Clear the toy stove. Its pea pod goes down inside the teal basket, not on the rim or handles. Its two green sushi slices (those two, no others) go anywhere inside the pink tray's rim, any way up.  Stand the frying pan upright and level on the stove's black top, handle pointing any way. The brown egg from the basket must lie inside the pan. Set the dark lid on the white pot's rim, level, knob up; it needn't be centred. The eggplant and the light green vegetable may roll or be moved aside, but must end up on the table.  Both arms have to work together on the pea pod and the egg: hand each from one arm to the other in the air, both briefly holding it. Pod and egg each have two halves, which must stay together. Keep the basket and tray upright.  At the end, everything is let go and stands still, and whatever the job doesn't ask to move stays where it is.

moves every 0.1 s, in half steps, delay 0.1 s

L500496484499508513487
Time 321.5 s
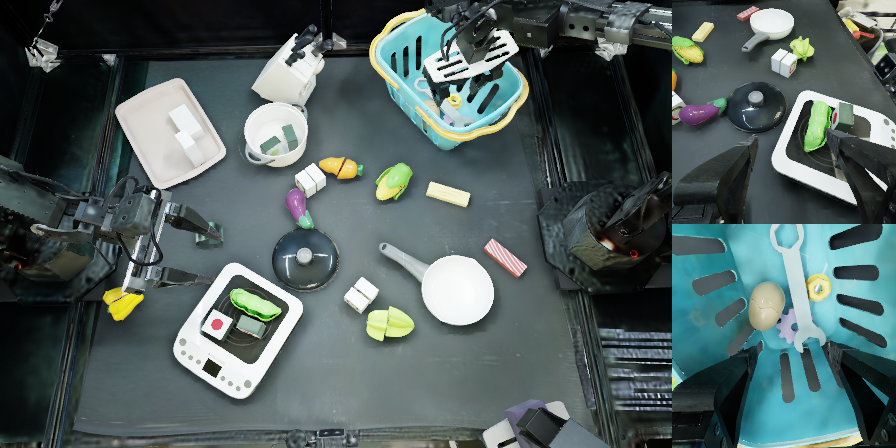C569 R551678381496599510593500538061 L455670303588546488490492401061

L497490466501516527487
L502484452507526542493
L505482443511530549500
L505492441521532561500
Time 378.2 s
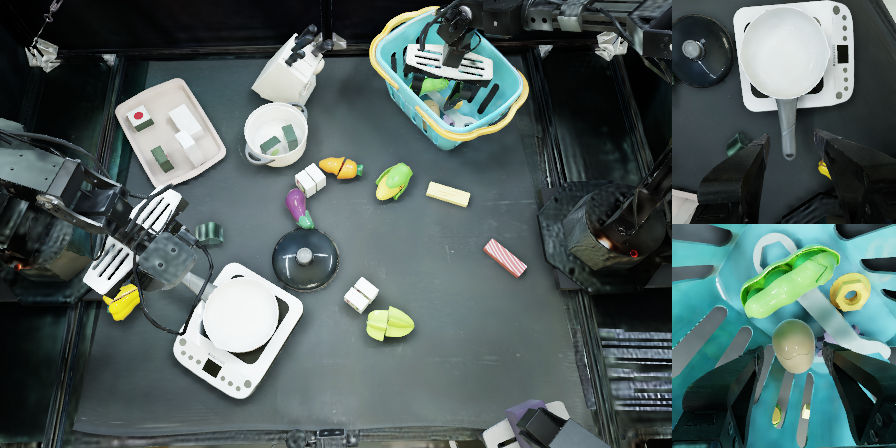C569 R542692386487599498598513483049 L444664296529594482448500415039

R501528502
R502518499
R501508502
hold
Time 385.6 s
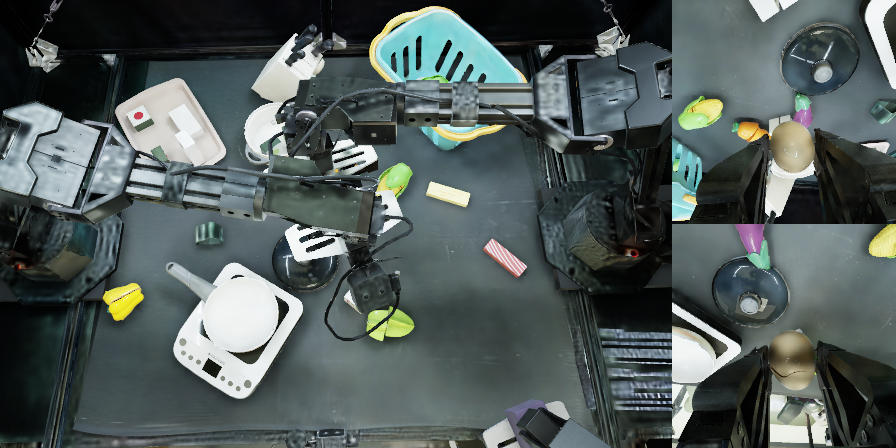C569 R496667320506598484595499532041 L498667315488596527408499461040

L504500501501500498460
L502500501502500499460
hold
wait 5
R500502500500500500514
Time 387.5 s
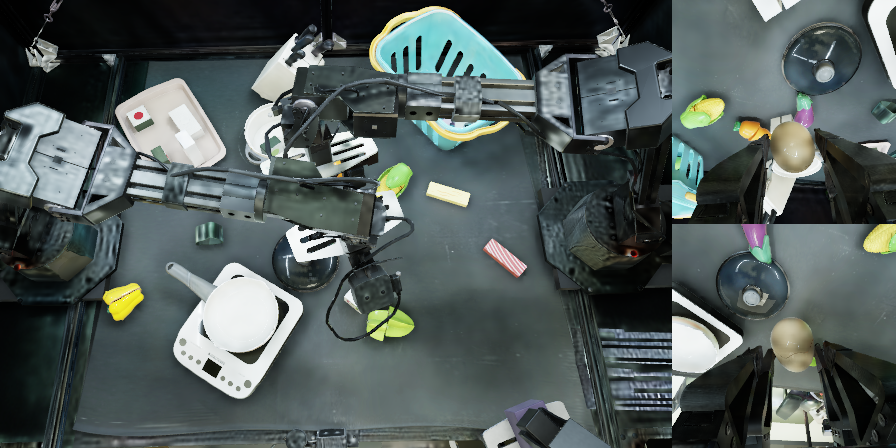C569 R496659320507598483594499533051 L499667315488595527408500461040

R573464586501500502500 L470500473
R612482577500494500500 L445496451
R638492558499490498500 L431488429
R650494534499486498500 L411486410
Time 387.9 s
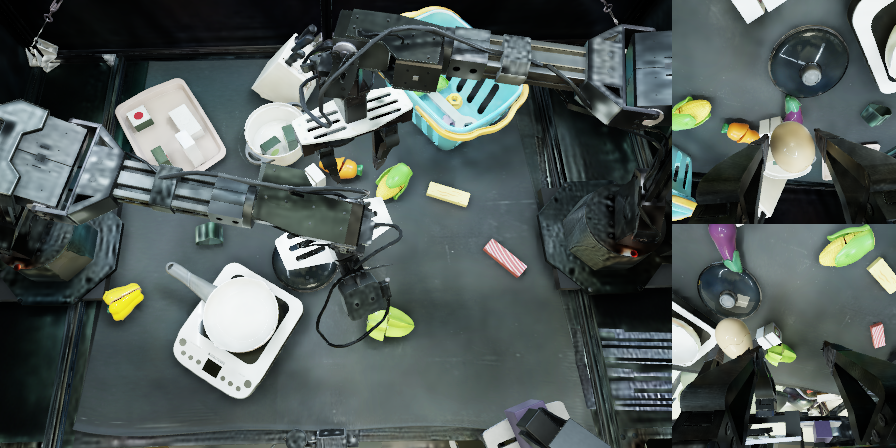C569 R512652332505598483593501536051 L491668310487595527409499459040

R653496521499484498500 L396488400
R650500518501484496500 L385498394
R646504519501486496500 L380508394
R631508516500488494500 L397542412
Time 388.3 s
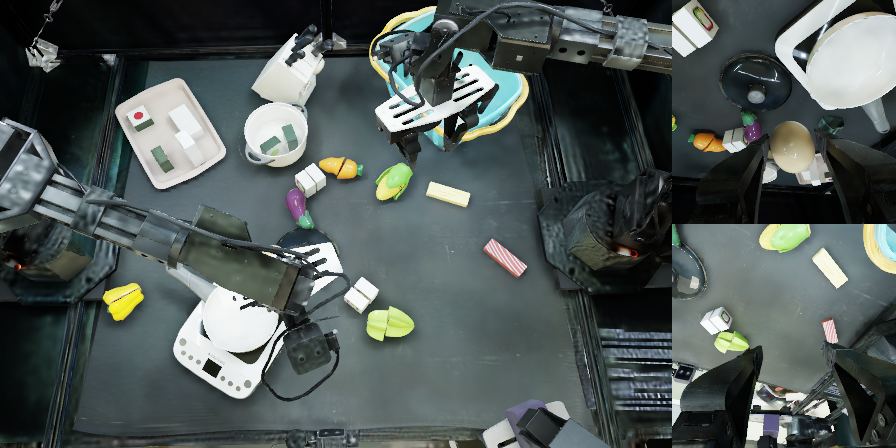C569 R538649334506599485588502547051 L474667292488595527409500459040

R618508516498490494500 L415572430
R595510514498492492500 L446584461
R575512511498494492500 L468584480
R545516506498496492500 L481570493
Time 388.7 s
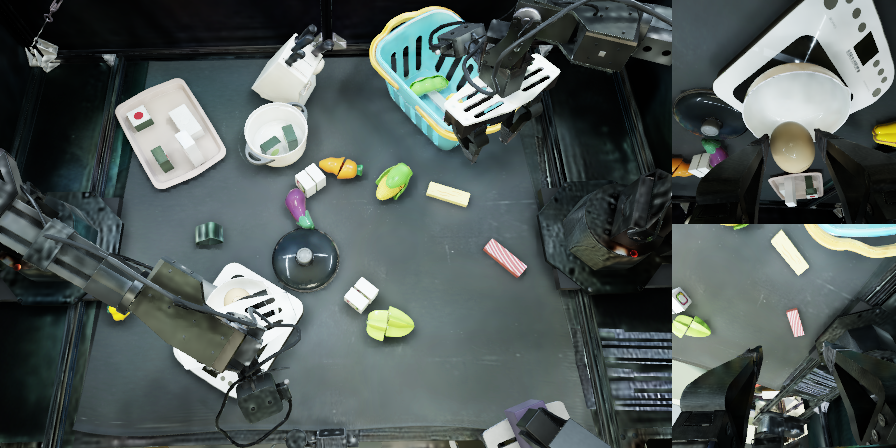C569 R555647336506599486585503552051 L464679283489596526408501460040

R522518504498498492500 L485558498
R509520504498500492500 L485536500
R507518504498500492500 L487522499
R505518505496500493500 L487514499
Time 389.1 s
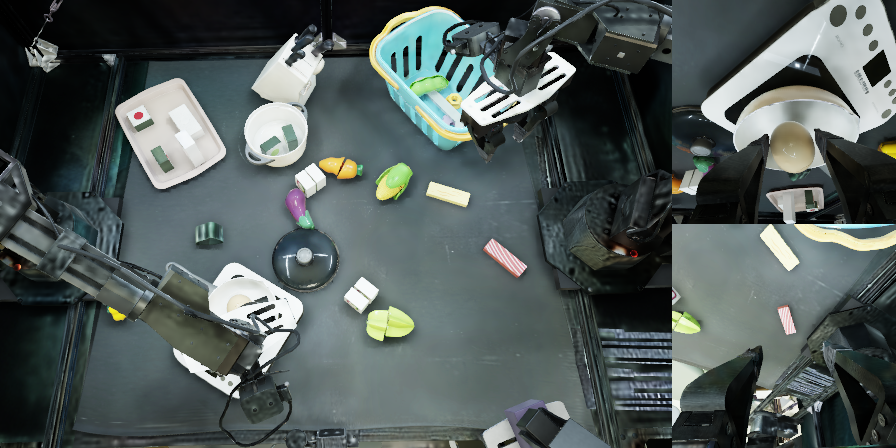C569 R557647336506599486585502552051 L464685283489596526409501460040

R505518505496500493500 L487512499
R503516503498500492500 L491508498
R501510502 L494504502
R500506500 L498504501
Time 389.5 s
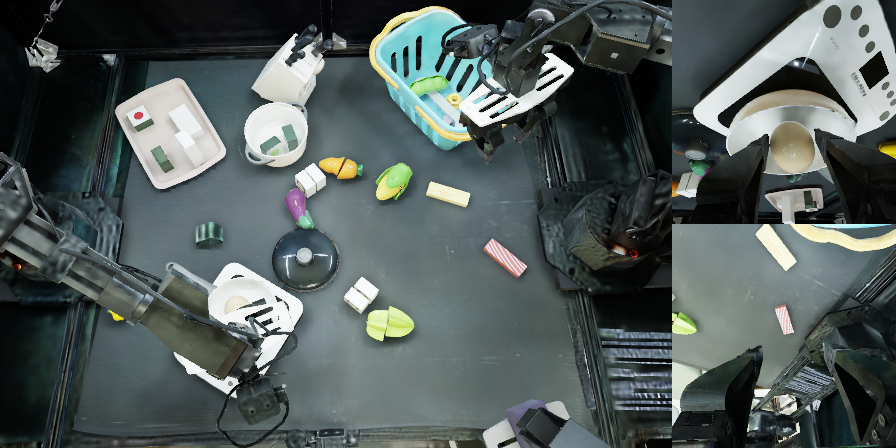C569 R557649337508599485585501552051 L462686283488596527408500460040

hold
hold
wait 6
L500500500500500500514
L500498500498500499510
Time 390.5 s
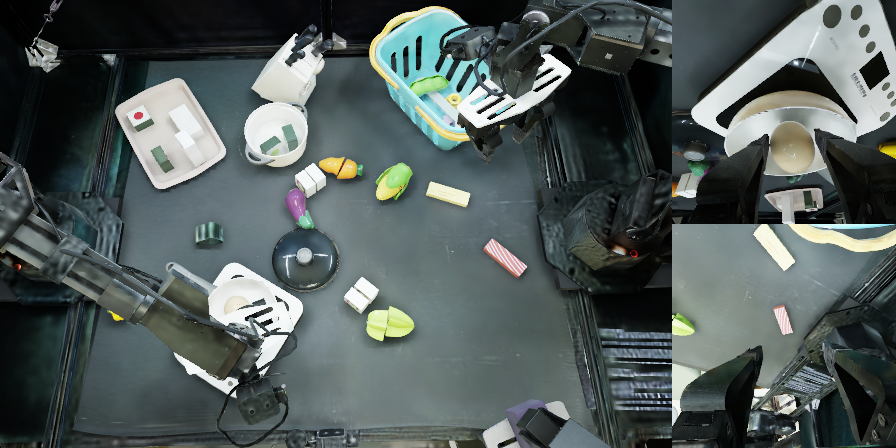C569 R557649337509598485585500552051 L462686283488595527408500460041

L499500502500500500508
hold
L502496499
L502496499
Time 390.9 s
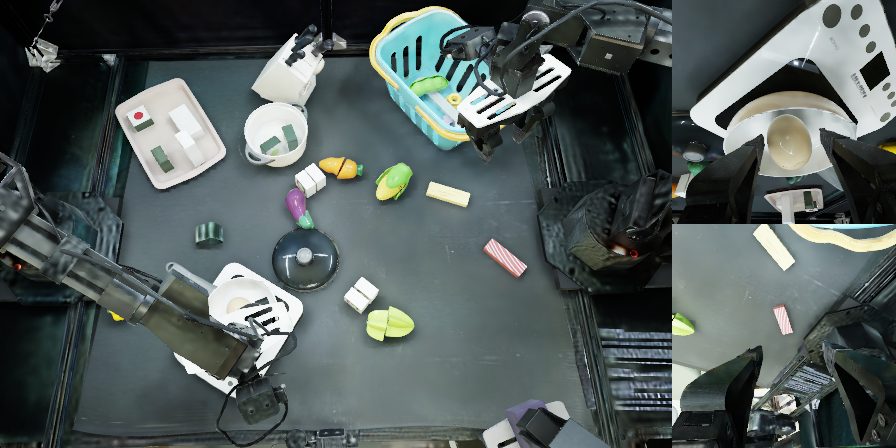C569 R558649337509598485585500552051 L462687283488595527408500460050

L502482501
L504466501
L513442509495500495494
L522424513490498492494
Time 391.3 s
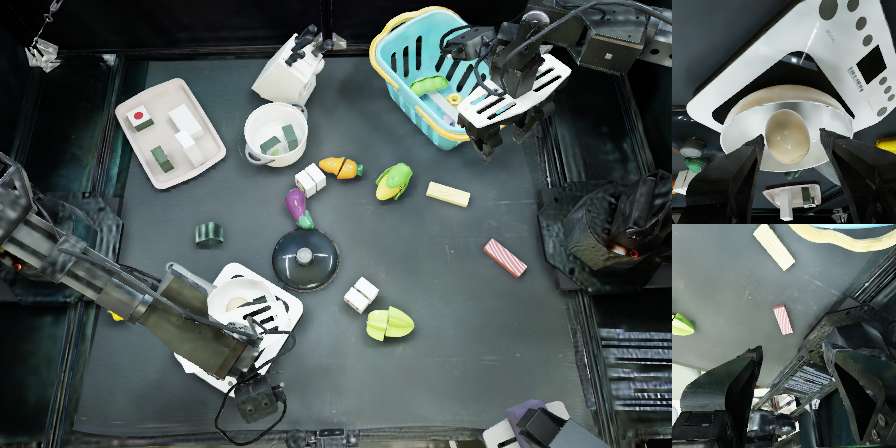C569 R558649337509598485585500552051 L461684283487595528408499460048

L541422539485496490500
L558428563480494489500
L575450585478494487500
L582468598475492486500
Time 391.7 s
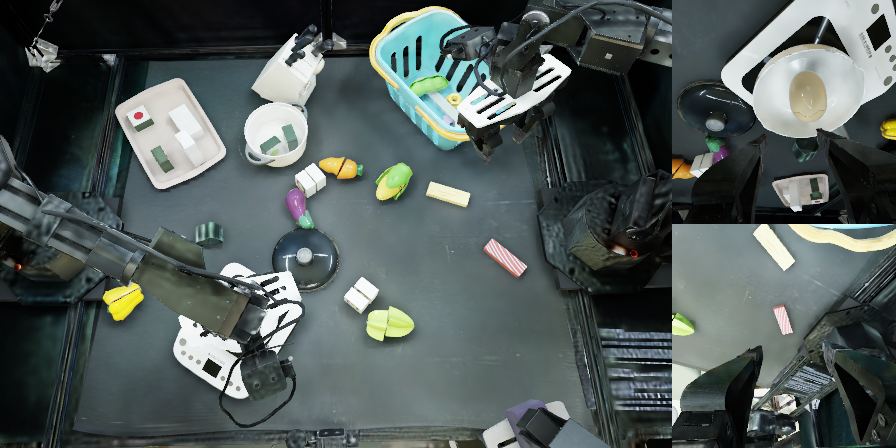C569 R558649337509598485585500552051 L469673293490598519409498459044

L583490594475492486500
L580504588477492485500
L563526566480494489500
L551540550485496490500
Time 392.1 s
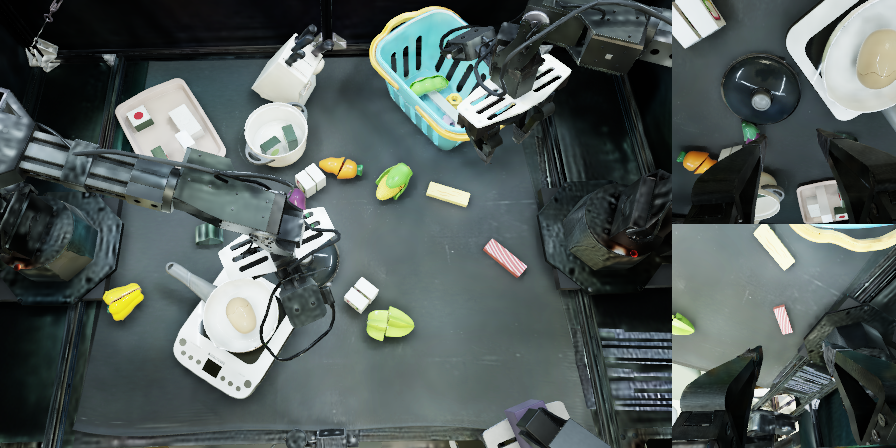C569 R557649337509598485585500553051 L481674308496600505410499456044

L534542526490498492500
L522540513492498494500
L510526506
L503514503
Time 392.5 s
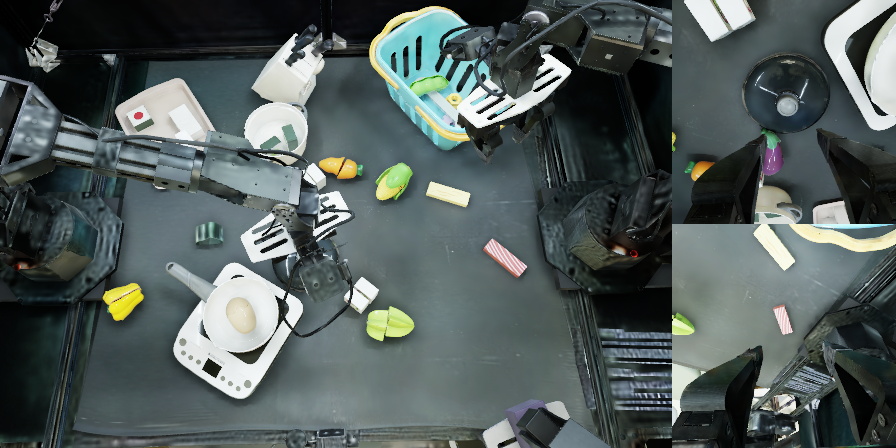C569 R558649337509598485585500553051 L485680311500600501411501455044

L501508504
L501506504
L499506504
L499504504
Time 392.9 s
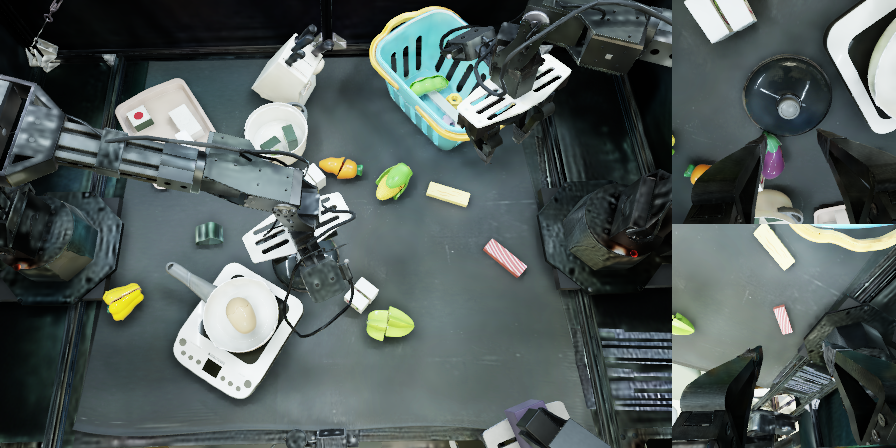C569 R558649337509598485585500553051 L485680312500600500411501455044

L499504504
hold
hold
hold
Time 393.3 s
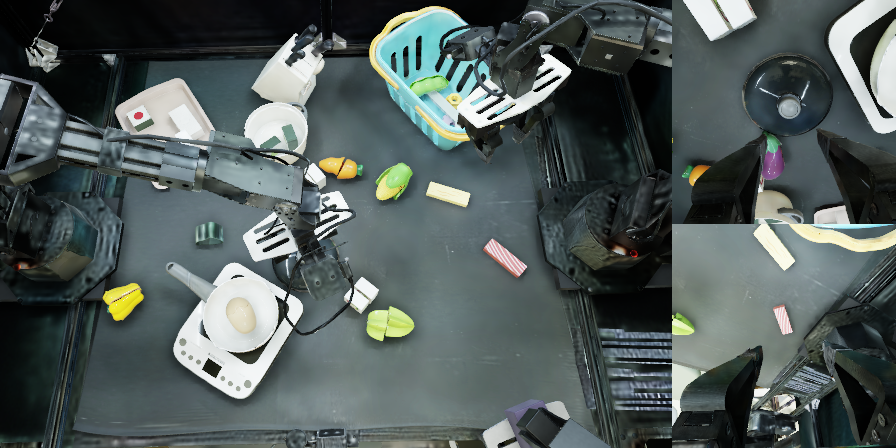C569 R558649337509598485585500553051 L485681312500600500411500455044

hold
L499514498
L501528498
L500544500
L500550500
L500550500
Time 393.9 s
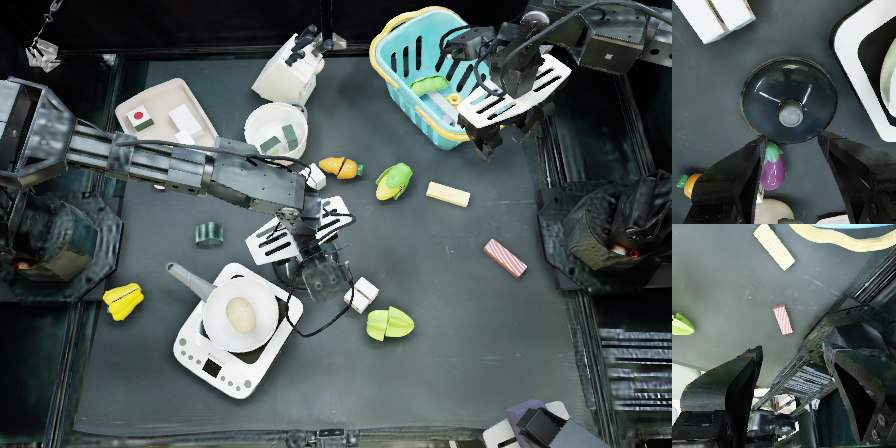C569 R558649337509598485585500553051 L485687312500600500411500454044

L500548500
L500538500
L500528500
L500516500
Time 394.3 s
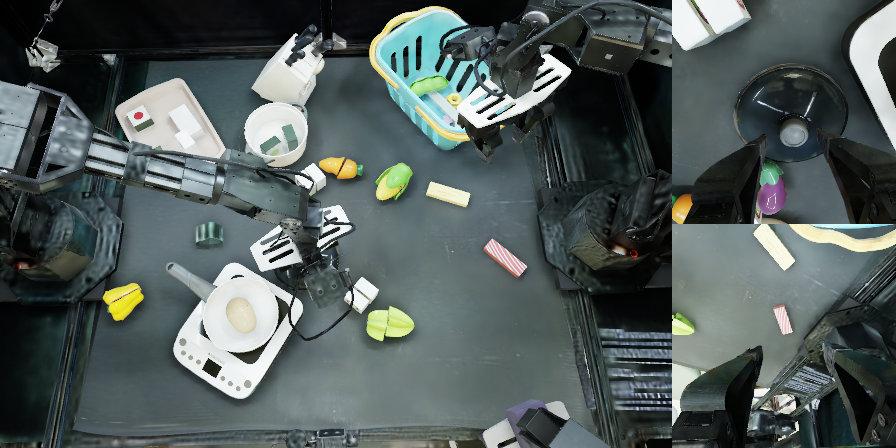C569 R558649337509598485585500553051 L486694312500600500411500454044

L500506500
hold
hold
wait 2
L500502500500500500460
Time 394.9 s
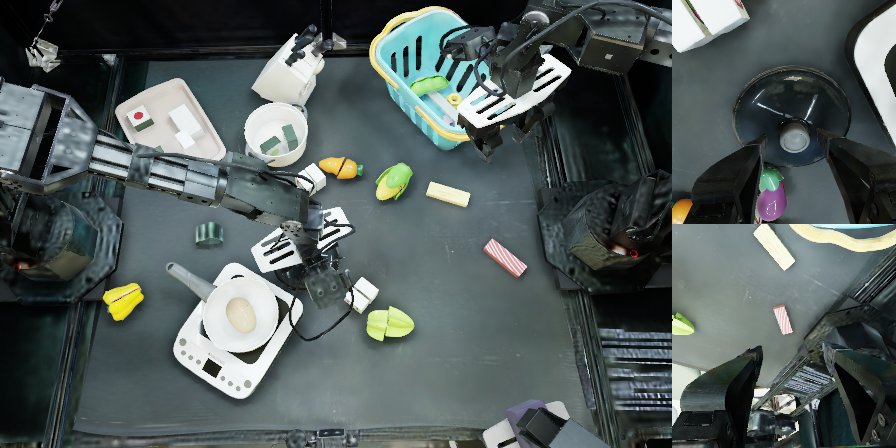C569 R558649337509598485585500553051 L486695312500600500411500454044

L500502500500500500460
L500500500500500500470
L500500500500500500474
L498500501500500500475
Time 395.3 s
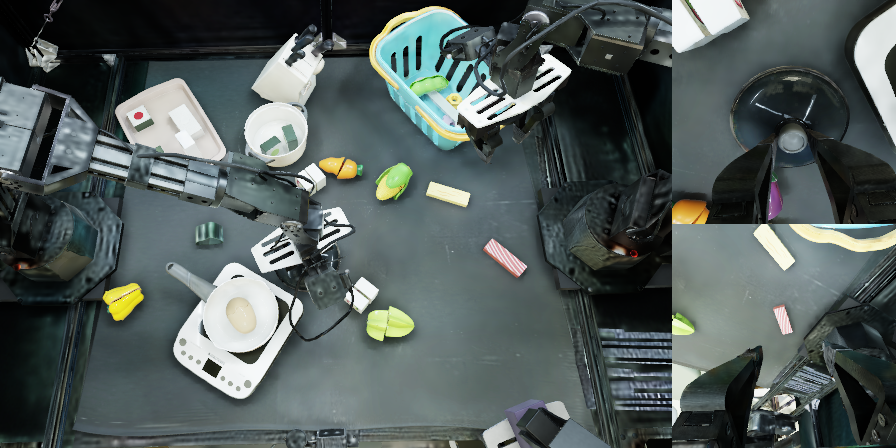C569 R558649337509598485585500553051 L486695312500600500411500454026

L499500498500500500475
L499488498
L500476500
L500454500
L504432499
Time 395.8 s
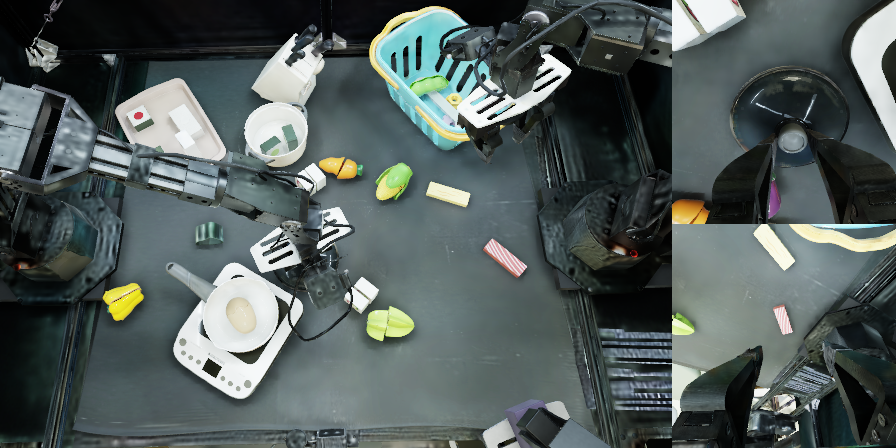C569 R558649337509598485585500553051 L484695312497600500411498454026

L510402506
L511382511500500494490
L502378545500500494490
L496382576500500494490
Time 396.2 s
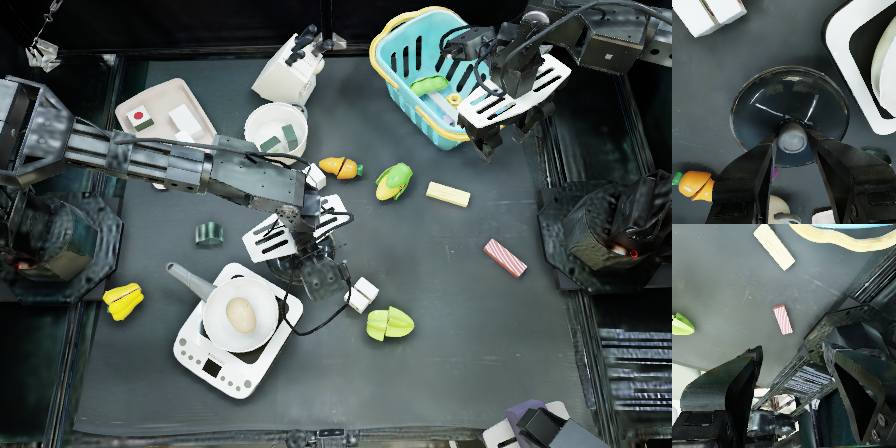C569 R558649337509598485585500553051 L483680314497600500411497455026

L485414612500498494490
L479442630500498494490
L473466638500498494490
L467480639
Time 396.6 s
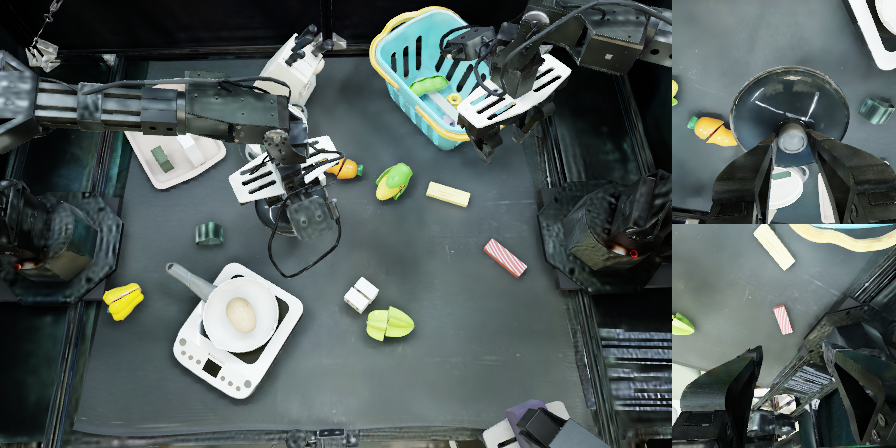C569 R558649337509598485585500553051 L479670335499600499410499456026

L465490638
L464494636
L470510618
L476526604
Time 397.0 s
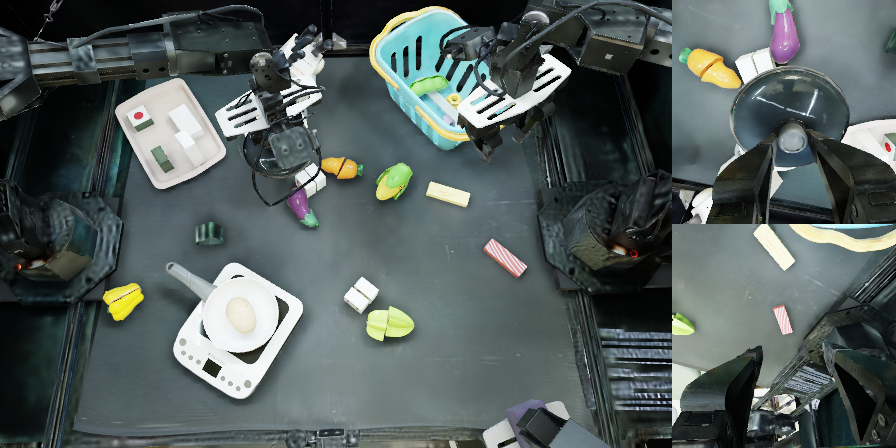C569 R558649337509598485585500553051 L472670359499600499411499455026

L488542572
L494550547
L498548523
L498540509
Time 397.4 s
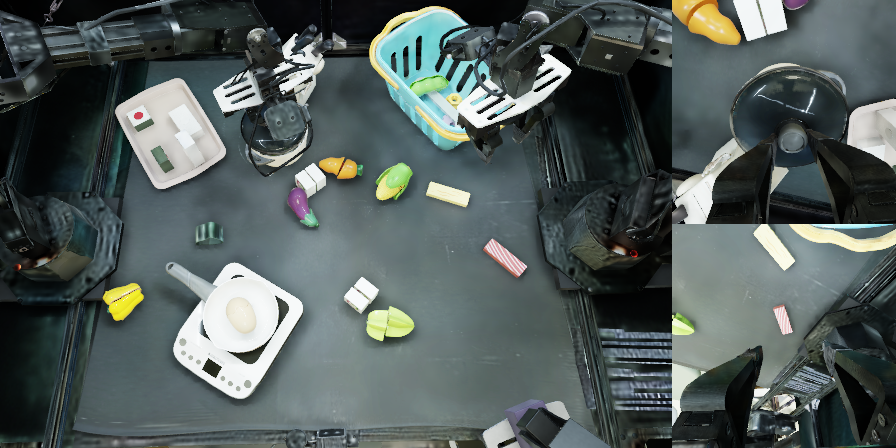C569 R558649337509598485585500553051 L470678369500600500411500454026

L499524504
L499510504
L499504502
hold
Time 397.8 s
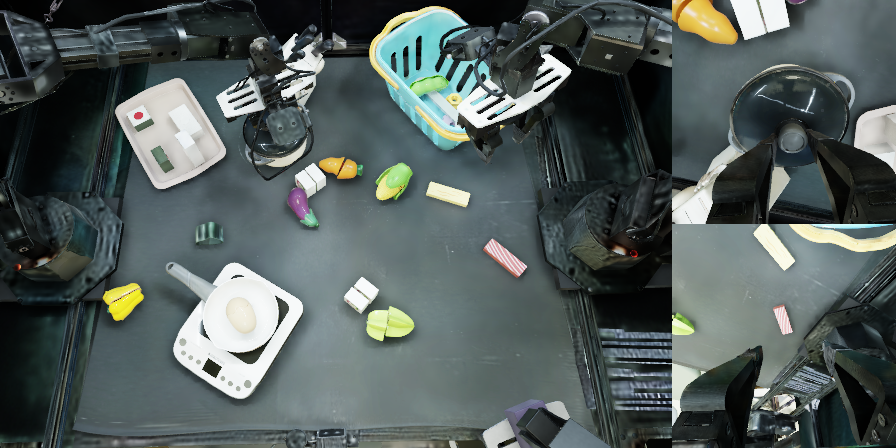C569 R558649337509598485585500553051 L470681369500600500411500455026

hold
L499502502502500499519
L499502502500500500519
L498500501500500500515
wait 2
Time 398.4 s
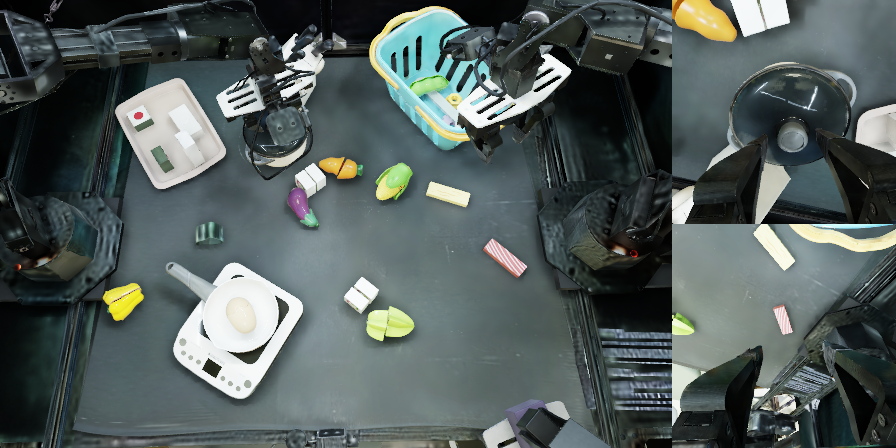C569 R558649337509598485585500553051 L470681370500600500411500455043

hold
L503498497
L502478499
L501462498
L503430497
L505402497
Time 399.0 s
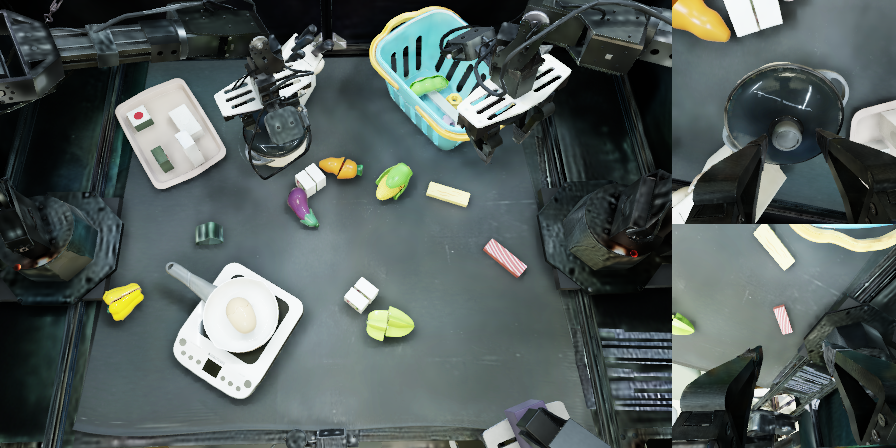C569 R558649337509598485585500553051 L469678369498600499411498455043

L497384480
L486376464
L479394446
L474416435
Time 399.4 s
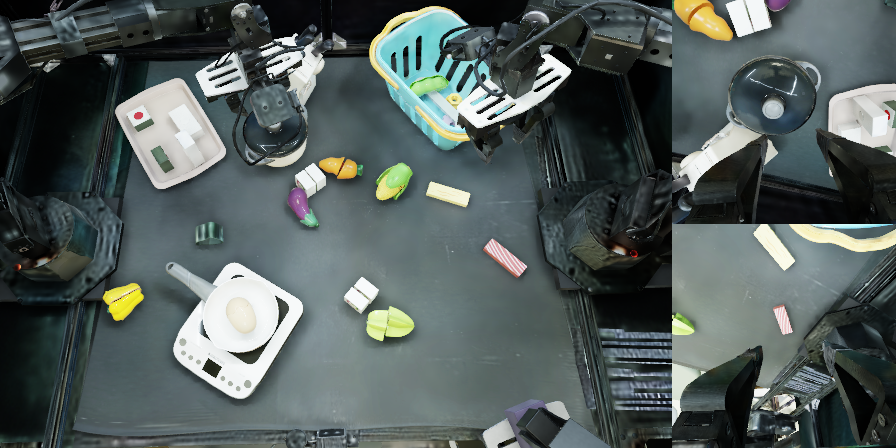C569 R558649337509598485585500553051 L466660364499600500411499454043

L473444439
L471466446
L482484465
L493492483
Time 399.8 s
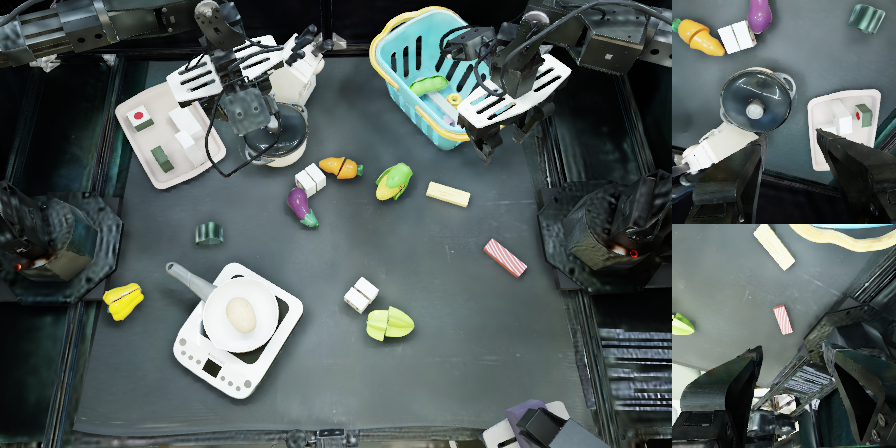C569 R558649337509598485585500553051 L461653356500600501411501455043

L500496492
L500498494
L500498494
L501498496
L501498496
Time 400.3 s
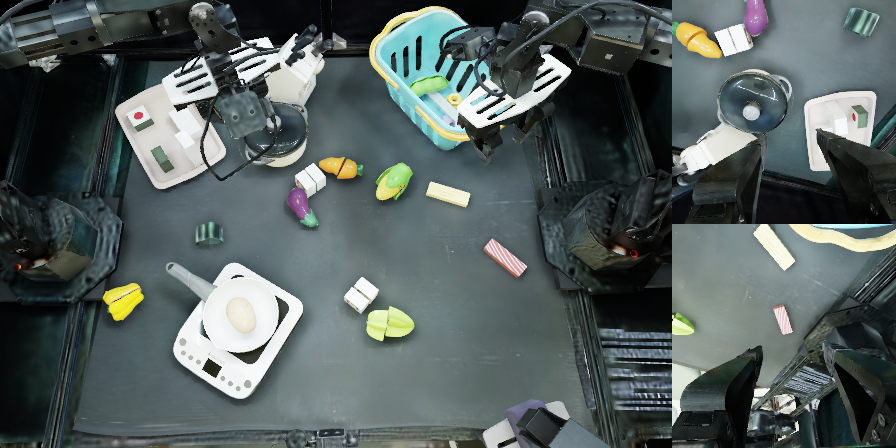C569 R558649337509598485585500553051 L461653355500600500411500455043

hold
hold
hold
hold
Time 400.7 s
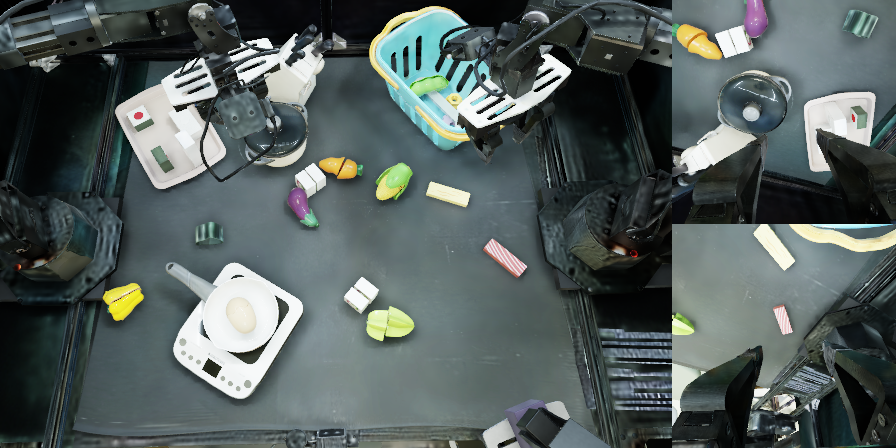C569 R558649337509598485585500553051 L461652355500600500411500455043

hold
hold
hold
hold
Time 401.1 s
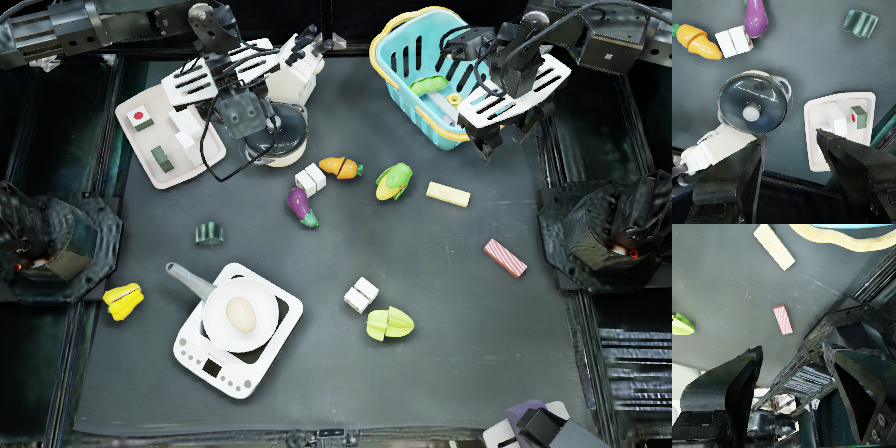C569 R558649337509598485585500553051 L461652355500600500411500455043

hold
hold
hold
hold
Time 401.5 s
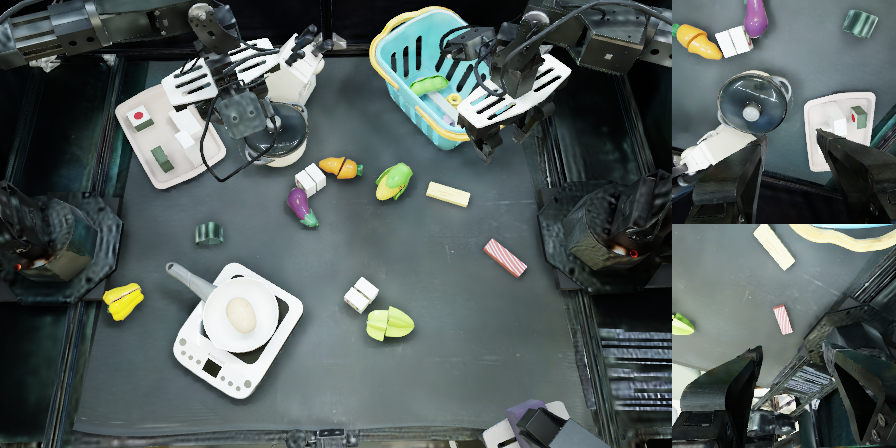C569 R558649337509598485585500553051 L461652355500600500411500455043

hold
hold
hold
hold
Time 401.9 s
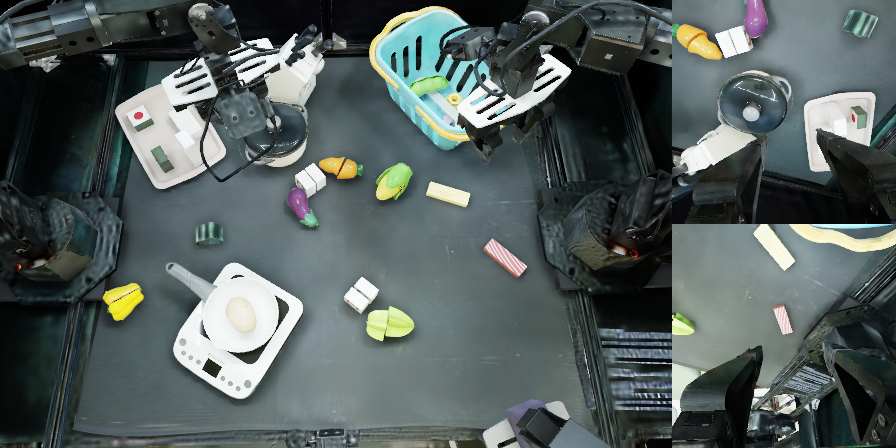C569 R558649337509598485585500553051 L461652355500600500411500455043

done
